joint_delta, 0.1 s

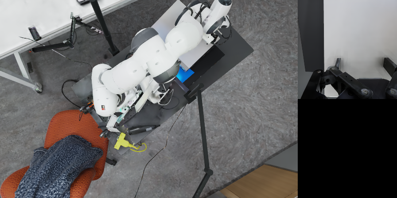R joints 150 38 32 -93 -23 123 5, 678 -39 174, -3 0 -100, -10 100 0, 89. Camera 38 -298 1249, 12 15 -98, 78 -62 0

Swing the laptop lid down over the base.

R512546491527478528523500
